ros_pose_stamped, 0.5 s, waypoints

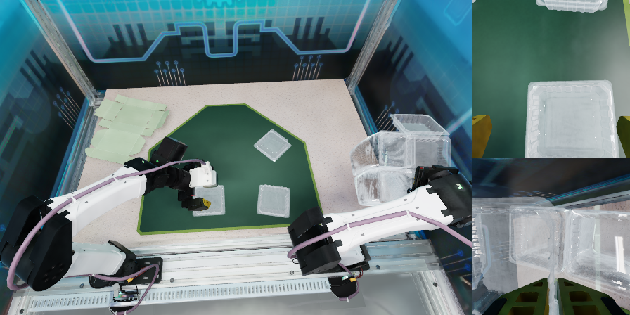R 136 -474 267, 70 -34 -62, -66 2 -75, 5. L 216 65 98, 10 -64 -76, -99 0 -13, 92. Camera -136 -6 824, 53 -3 -85, -6 -100 0
right_pose: {position: {x: 0.1364, y: -0.4742, z: 0.2665}, orientation: {x: -0.577, y: 0.692, z: -0.395, w: 0.180}}
right_gripper: {position: 0.0047}
left_pose: {position: {x: 0.2165, y: 0.0648, z: 0.0977}, orientation: {x: 0.650, y: -0.678, z: 0.282, w: 0.196}}
left_gripper: {position: 0.0921}

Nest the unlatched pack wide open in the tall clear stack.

right_pose: {position: {x: 0.1393, y: -0.4755, z: 0.2560}, orientation: {x: -0.571, y: 0.700, z: -0.382, w: 0.195}}
right_gripper: {position: 0.0000}
left_pose: {position: {x: 0.2068, y: 0.0720, z: 0.0870}, orientation: {x: 0.652, y: -0.683, z: 0.263, w: 0.200}}
left_gripper: {position: 0.0930}
